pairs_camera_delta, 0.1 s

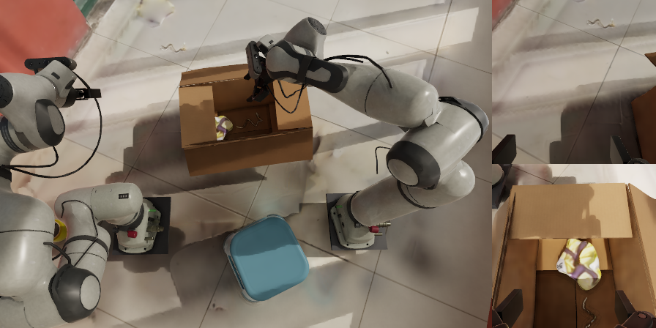R 3 -273 1061, -57 30 77, -11 -95 29, 88. L -526 -227 944, 0 -23 97, 100 -5 -1, 88. Camera 1335, -1 -29 -96

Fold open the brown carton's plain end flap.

R: position x=-7 y=+3 z=+1 rotation rx=+0.0 ry=-1.1 rz=-0.5
